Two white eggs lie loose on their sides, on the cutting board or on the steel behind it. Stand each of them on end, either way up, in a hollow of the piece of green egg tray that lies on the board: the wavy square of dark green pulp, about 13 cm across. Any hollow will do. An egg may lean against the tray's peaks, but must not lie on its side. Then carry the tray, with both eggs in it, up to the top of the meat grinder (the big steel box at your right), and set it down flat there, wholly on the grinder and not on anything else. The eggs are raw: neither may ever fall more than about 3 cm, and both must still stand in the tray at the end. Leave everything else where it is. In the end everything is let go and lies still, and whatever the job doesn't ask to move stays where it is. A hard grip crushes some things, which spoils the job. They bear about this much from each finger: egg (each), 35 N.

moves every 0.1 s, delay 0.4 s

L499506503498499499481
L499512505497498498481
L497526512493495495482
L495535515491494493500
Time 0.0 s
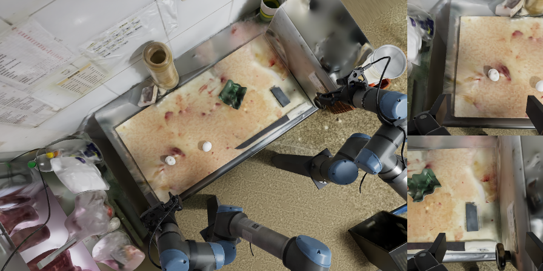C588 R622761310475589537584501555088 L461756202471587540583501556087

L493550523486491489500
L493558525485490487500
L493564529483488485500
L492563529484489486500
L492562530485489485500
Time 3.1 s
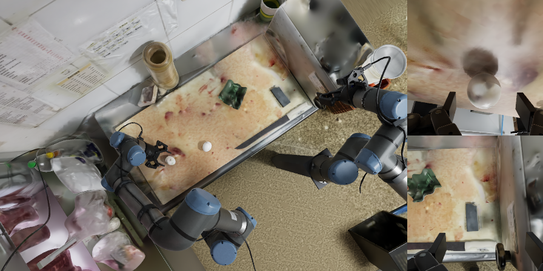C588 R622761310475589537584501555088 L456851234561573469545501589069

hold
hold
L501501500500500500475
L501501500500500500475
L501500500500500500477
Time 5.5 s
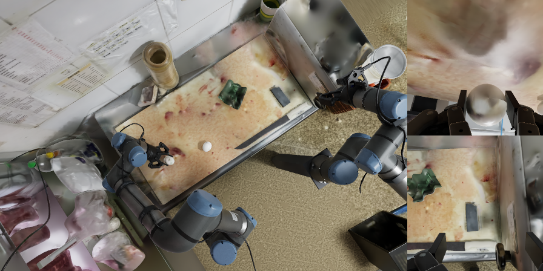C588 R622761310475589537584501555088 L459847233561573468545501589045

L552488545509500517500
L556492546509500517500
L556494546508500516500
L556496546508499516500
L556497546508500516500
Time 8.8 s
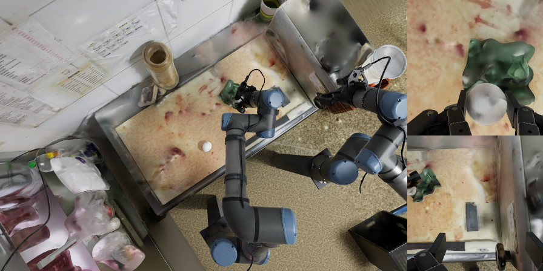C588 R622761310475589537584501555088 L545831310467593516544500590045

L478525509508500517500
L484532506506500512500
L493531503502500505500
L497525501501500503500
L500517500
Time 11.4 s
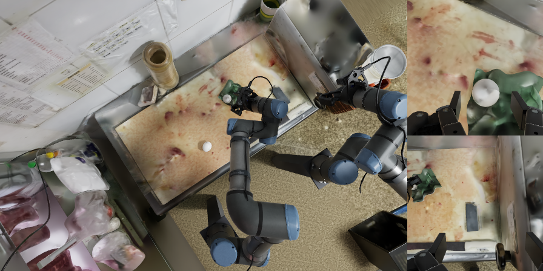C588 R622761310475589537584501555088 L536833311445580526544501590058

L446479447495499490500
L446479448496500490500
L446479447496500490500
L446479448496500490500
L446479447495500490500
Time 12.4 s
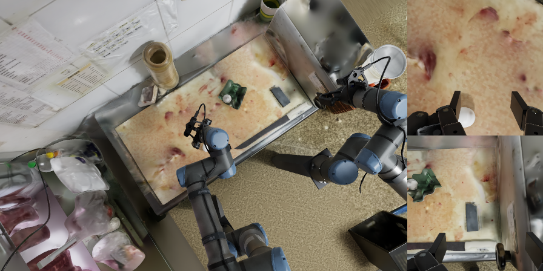C588 R622761310475589537584501555088 L492813266474596512543501590058

L447480449495500490500
L452481454496500491500
L459483460496499492500
L472488472498499495500
L480491481499500497500
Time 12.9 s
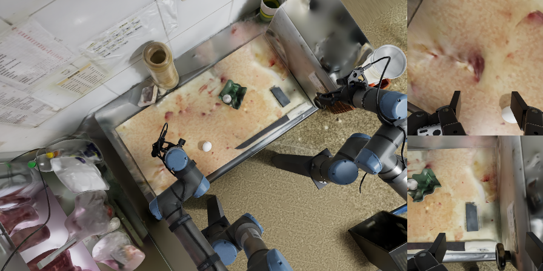C588 R622761310475589537584501555088 L468805242490599504544501590058

L491497492
L495498496
L500500500
hold
hold
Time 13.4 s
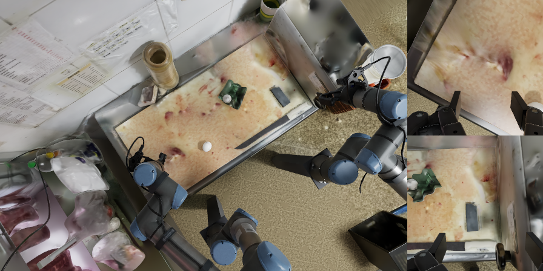C588 R622761310475589537584501555088 L453799228499600500543500590058

hold
R495503498499501499480
R490507495498503499480
R477515490496506497481
R469521486494509496500
R456529480491512495500
R450533477489515495500
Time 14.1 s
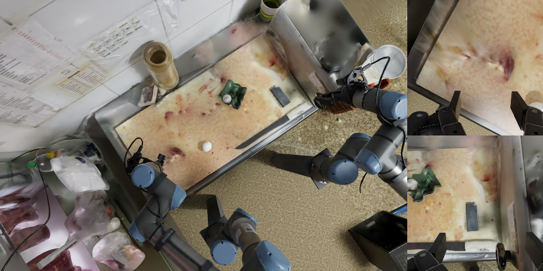C588 R622761310475589537584501555087 L453799228500600500544500590058

R444536475488516495500
R444537475488516495500
R443537474488516496500
R443537474487516497500
R443536474487516497500
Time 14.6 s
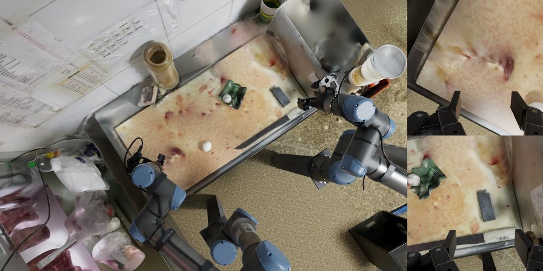C588 R604773302487595529592501539068 L453799228500600500544500590058

R443536474487516498500
R442536474487516498500
R442537474487516499500
R442536474487516500500
R443537474487516501500
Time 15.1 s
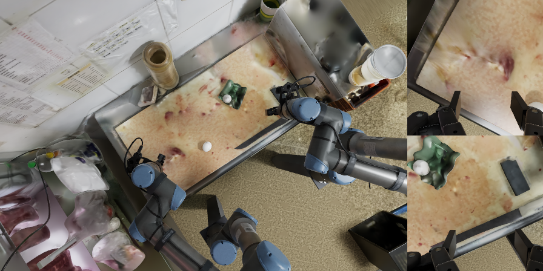C588 R579789291498599512599501515068 L453799228500600500544500590058

R442537474487516502500
R442537474487516502500
R442536473487516502500
R442536474487516503500
R442536474487516504500
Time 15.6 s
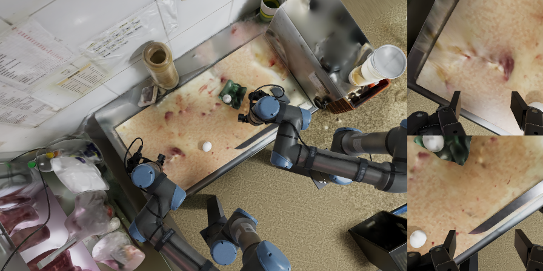C588 R553806279499600491599500489068 L453799228500600500544500590058

R442536475488516504500
R450532477490514504500
R456528480491512504500
R471519486494508503500
R479515491495506501500
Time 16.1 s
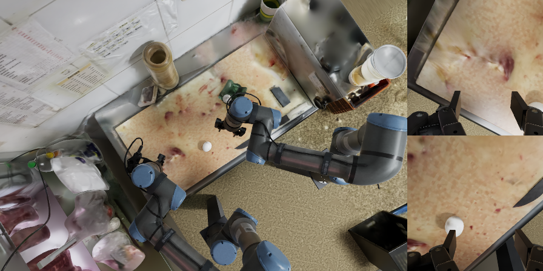C588 R527822267489596473593500464068 L453799228500600500544500590058

R490506496
R495503498
hold
hold
R499505498498499502500
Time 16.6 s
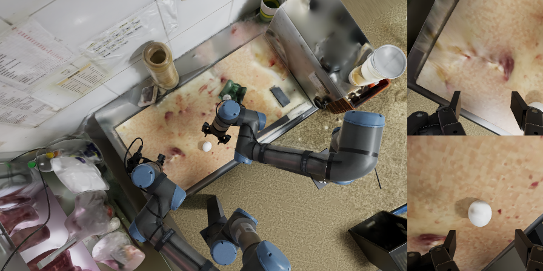C588 R512832260481592465587500451068 L453799228500600500544500590058

R498510497496499503500
R497522494490498507500
R496530493485497508500
R495540489481496510500
R493543487481496510500
R494538486485498508500
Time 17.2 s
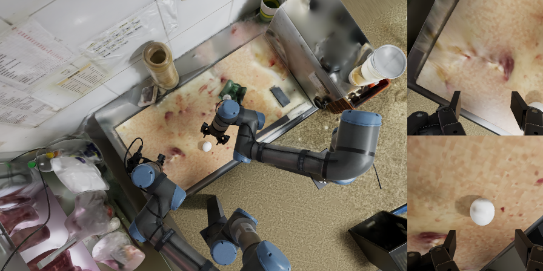C588 R511834259478589461587500451068 L453799228500600500544500590058

R494530486490499506500
R495519488495500503500
R495516490497500501500
R498508494
R499505497
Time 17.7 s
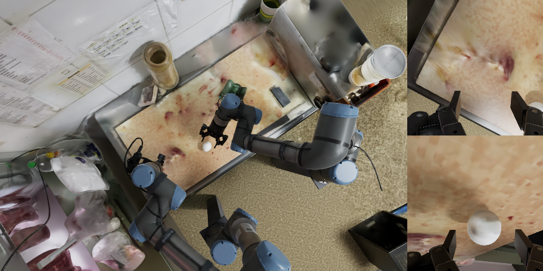C588 R508850254469573439589501455068 L453799228500600500544500590058

hold
hold
R500500500499500500476
R500500500499500500476
R500500500500500500476
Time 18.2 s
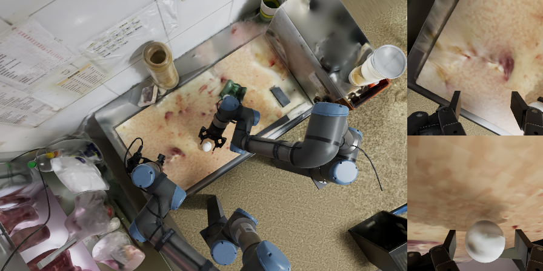C588 R507855251468570436589500455068 L453799228500600500544500590058

R500500501500500500491
hold
hold
R501495501501500500500
R501490501
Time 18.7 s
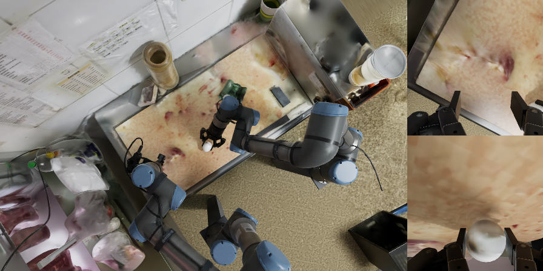C588 R506855250468569436589500455045 L453799228500600500544500590058

R501484502502500499500
R501483502502500499500
R500487501
R500493500
R499497499
R500498500
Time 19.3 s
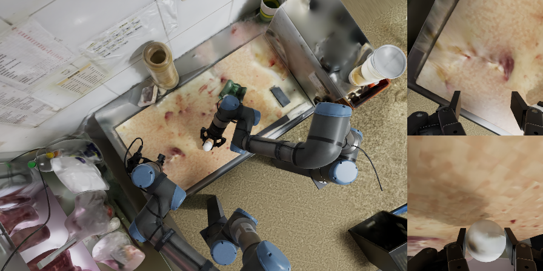C588 R507852251468571437589500455045 L453799228500600500544500590058

R500498500
hold
hold
hold
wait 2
R500493501501500499500
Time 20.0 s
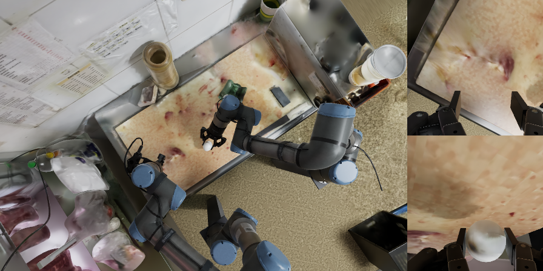C588 R507849251468572438589500455045 L453799228500600500544500590058

R501486502502500499500
R506474508507496497500
R511468514510491496500
R522469526515482495500
R530476534518476494500
R537484541521472495500
R537487541521471497500
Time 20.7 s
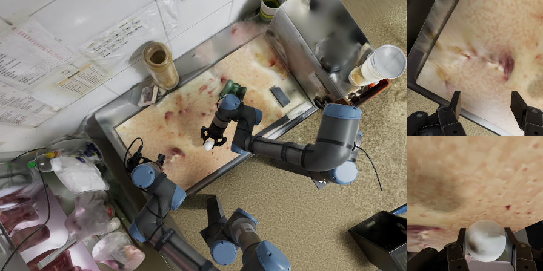C588 R509844253472575440590500457045 L453799228500600500544500590058

R538492542520470499500
R537493542520469500500
R537494543520469503500
R537494542520469504500
R537495541519470507500
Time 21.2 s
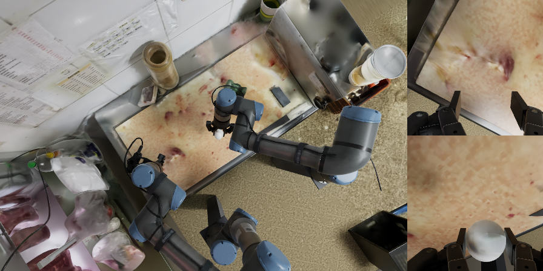C588 R523835269498591459600500495045 L453799228500600500544500590058

R537495542519470508500
R537495542518470510500
R536495542517469511500
R536495541516469513500
R535495541514469514500
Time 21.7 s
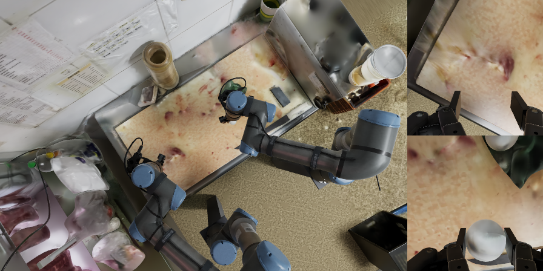C588 R540832287504599490591500542045 L453799228500600500544500590058

R531495536512474514500
R527496532509477512500
R519497521506484509500
R514498515504488506500
R505499506501495503500
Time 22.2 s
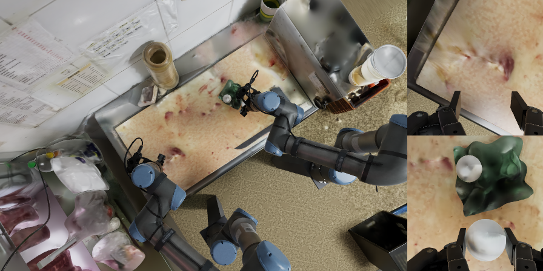C588 R556830306483598513561500580045 L453799228500600500544500590058

R502500503
hold
hold
hold
R496503503502501503500
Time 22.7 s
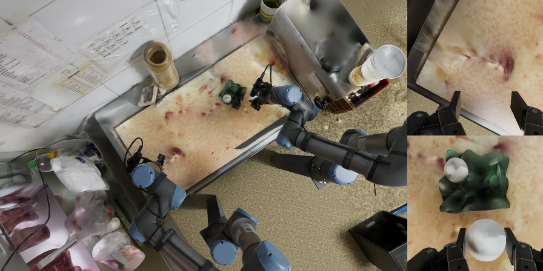C588 R563829314470594515543500590045 L453799228500600500544500590058

R492505505503501506500
R483511509506500513500
R476515512508500517500
R472519515510500521500
R471519515510501521500
R477526511508500517500
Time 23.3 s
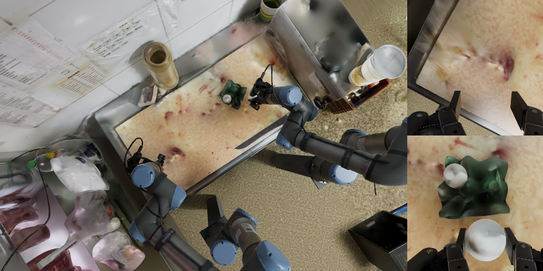C588 R561830315465592517543500590045 L453799228500600500544500590058

R484533508506500512500
R493533503503500505500
R497527501
R500518500
R500515499
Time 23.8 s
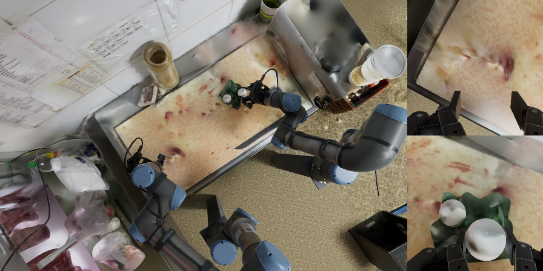C588 R549838321440574529544500590045 L453799228500600500544500590058

R500509499
R500505499
hold
hold
hold
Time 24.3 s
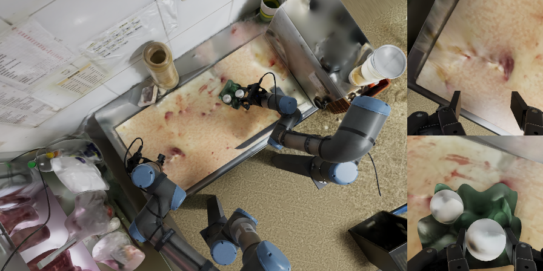C588 R548848322438572531544500590045 L453799228500600500544500590058

R500500500500500500513
R500500500500500500513
R500500500500500500513
R500499500
R504493499
R507487497
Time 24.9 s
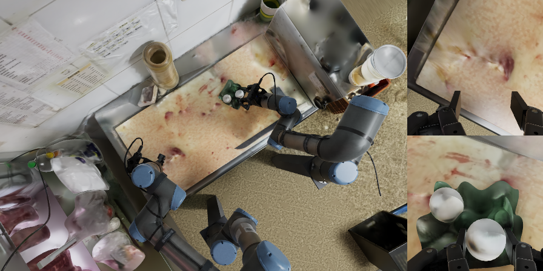C588 R547849321438572531544500590050 L453799228500600500544500590058

R512471494499500499500
R514460493498500498500
R511456493497496493500
R505462495495492490500
R495477497494482483500
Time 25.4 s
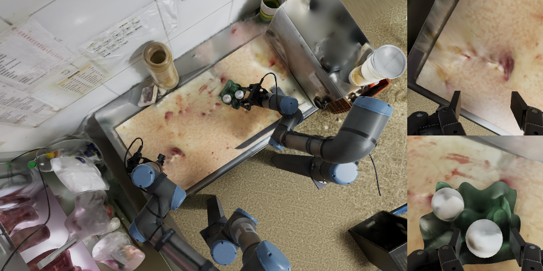C588 R549846321438572531544500590058 L453799228500600500544500590058

R489489498493476480500
R485499498495470476500
R484500497496468475500
R484501497499467474500
R483501497501467474500
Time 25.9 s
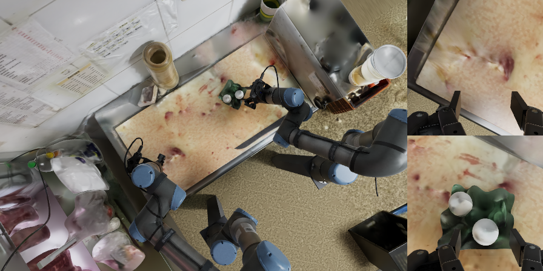C588 R551832318448583517531500595058 L453799228500600500544500590058

R486502498504471477500
R488501499504474480500
R492501499504482486500
R494500500503488490500
R497501500502495496500
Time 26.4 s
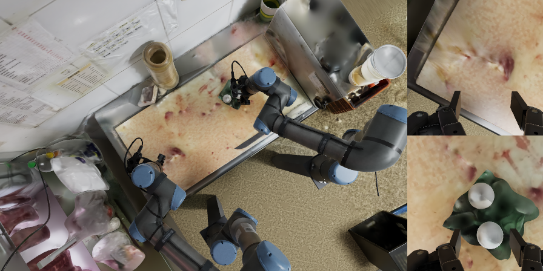C588 R544832317482598497482500598058 L453799228500600500544500590058

R498500500501497498500
hold
hold
hold
hold
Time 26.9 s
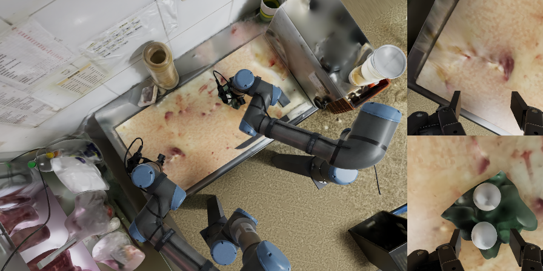C588 R541832317500600500461500592058 L453799228500600500544500590058

R500507501
R500515501
R500531501500501501500
R501542500
R501542500
R501535500
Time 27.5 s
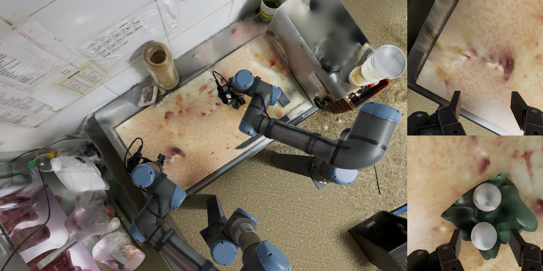C588 R541834317501600500460500592058 L453799228500600500544500590058

R500525500
R501521500
R500511500
R501505500
hold
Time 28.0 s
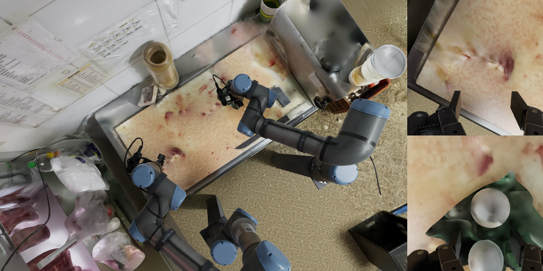C588 R541849317500600500460500592058 L453799228500600500544500590058

hold
R501500500500500500460
R500500500500500500460
R500500500500500500460
R500499500500500500460
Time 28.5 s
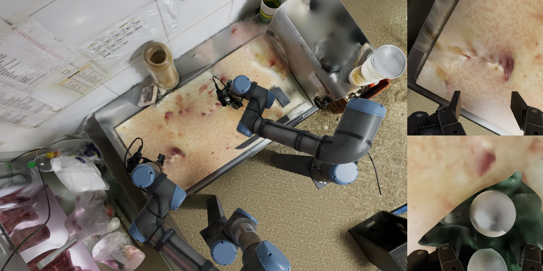C588 R541853317500600500460500592058 L453799228500600500544500590058

R500499500500500500474
R500499500500500500482
R500499500500500500489
R500499500500500500489
R499496500500500500489
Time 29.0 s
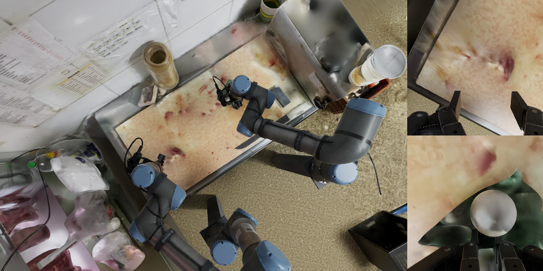C588 R541853317500600500460500592014 L453799228500600500544500590058

R499494500
R499488500
R500485500
R500485500
R500488500
R500494500
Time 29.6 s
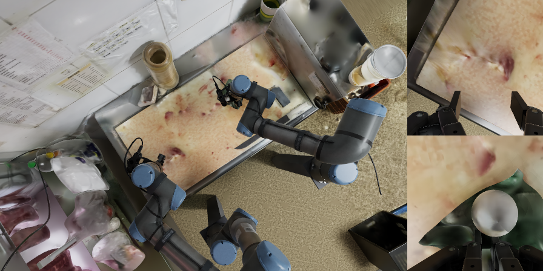C588 R541852317500600500460500592011 L453799228500600500544500590058

R500497500
hold
hold
R502496502
R504492503
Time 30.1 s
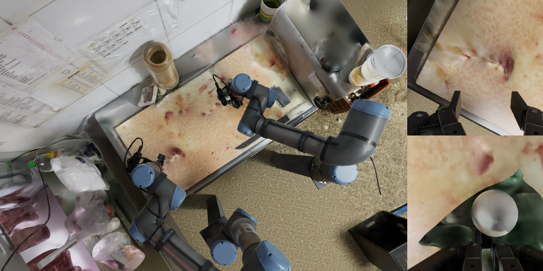C588 R541847317500600500460500592011 L453799228500600500544500590058

R509483507
R512476509500501500490
R518465513
R522459515500502500490
R527449519500503500490
R530444521500503500490
R532439523500503500490
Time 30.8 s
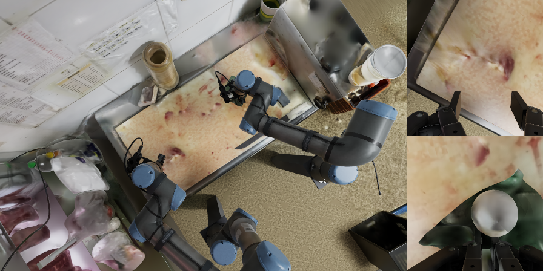C588 R545841319500600500461500592011 L453799228500600500544500590058

R533439523
R533438524500503500490
R533438523
R533438523500503500490
R533439523500503500490
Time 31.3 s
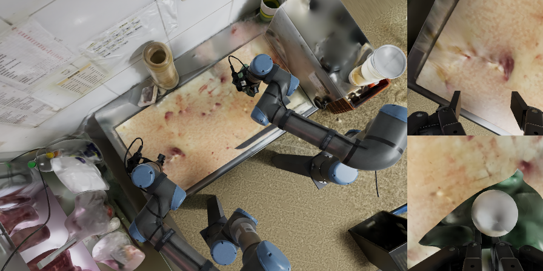C588 R557817328500600500465500594011 L453799228500600500544500590058

R534440524500503500490
R535441524500503500490
R541449528500503500490
R547457532500504500490
R554471538500504500490
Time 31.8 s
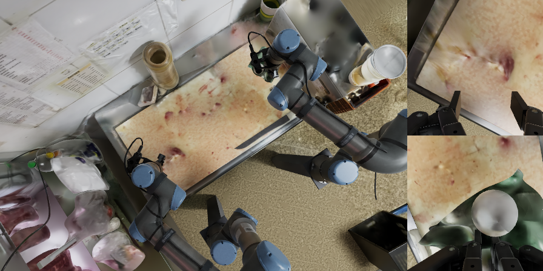C588 R572790339500600500469500595011 L453799228500600500544500590058

R556479539500505500490
R559489541500505500490
R559493541500505500490
R560499542500505500490
R560500542499505500490
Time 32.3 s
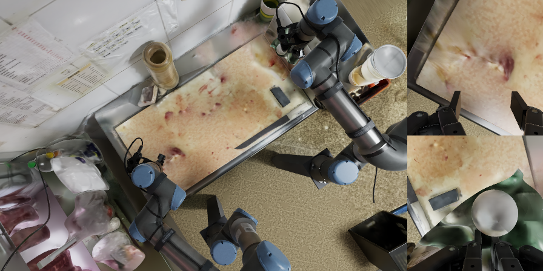C588 R593769353500600500475500597011 L453799228500600500544500590058

R556502539499505500490
R551502536499504499490
R540509528500503499490
R533514523500502499490
R520523514
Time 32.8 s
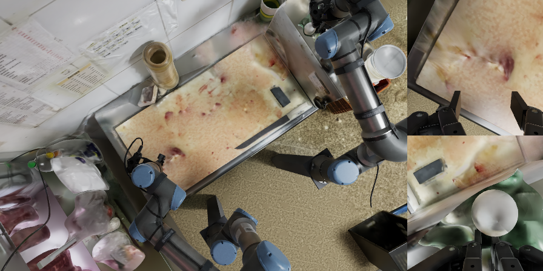C588 R619766372500600500483500599011 L453799228500600500544500590058

R512527509
R504526503
R502519501
R500509500
R500503500
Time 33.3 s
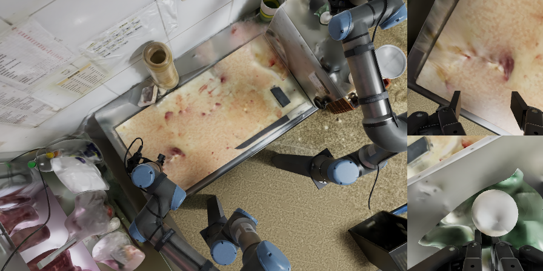C588 R635771382500600500487500599011 L453799228500600500544500590058

hold
hold
hold
R500501500
R500502500
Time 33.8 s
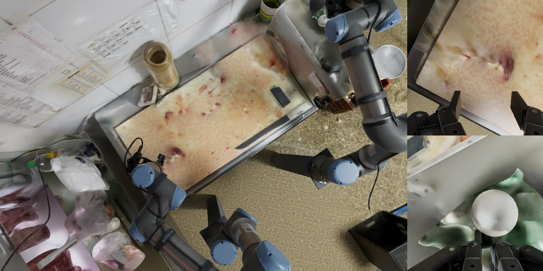C588 R635777383501600500487500599011 L453799228500600500544500590058

R500503500
R500503500
R500503500
R500502500
R500502500
R500502500
R500503500
R500503500
hold
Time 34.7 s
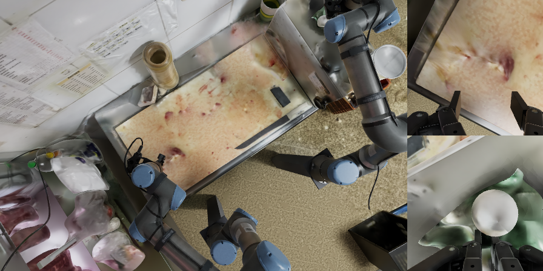C588 R635779383501600500487500599011 L453799228500600500544500590058

R500500500
hold
hold
hold
hold
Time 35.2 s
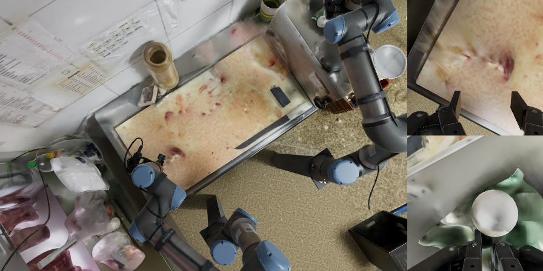C588 R635779383501600500487500599011 L453799228500600500544500590058

R500501500500500500528
R500501500500500500528
R500500500500500500528
R500500500500500500519
R500496500500500500506
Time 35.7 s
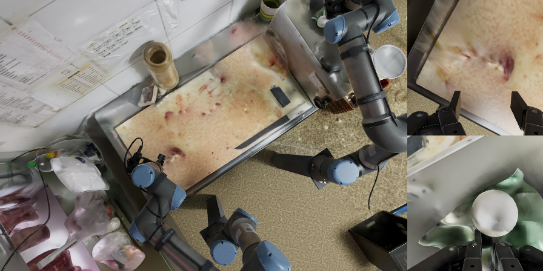C588 R636779383501600500487500599011 L453799228500600500544500590058

R500492500
R500480500
R500473500
R500462501
R500457500
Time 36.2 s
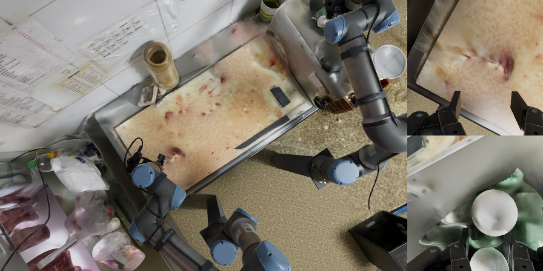C588 R636778383501600500487500599040 L453799228500600500544500590058

R500458500
R500464500
R500476500
R500483501
R500493500
